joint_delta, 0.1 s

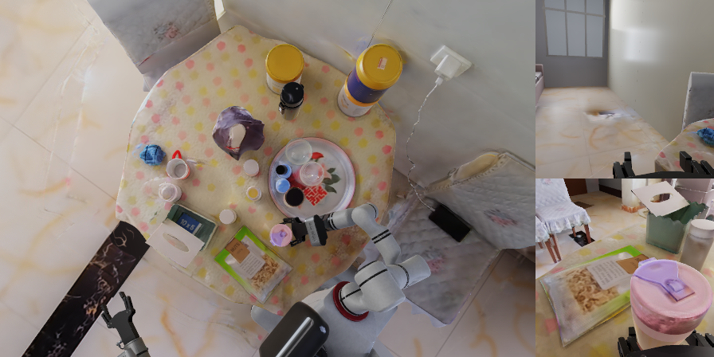R joints -28 112 -85 -100 -102 -73 92, 221 -182 43, 44 63 -64, 82 -57 0, 63. L joints -11 -119 50 85 110 57 -120, 515 320 213, 92 -28 -28, -28 -96 5, 63. Camera 305 -203 1534, 6 -6 -100, -78 -63 -1

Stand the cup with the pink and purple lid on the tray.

R505490479507503525504500
